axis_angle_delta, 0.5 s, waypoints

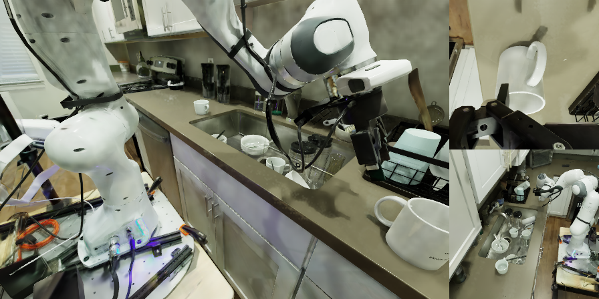R 417 -461 127, 8 -52 -85, 99 14 0, 88. Camera -21 -494 348, 54 68 -49, 78 -63 -1

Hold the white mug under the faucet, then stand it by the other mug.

position: 0.7 -3.7 0.0; rotation: -0.19 0.10 0.98 1.0
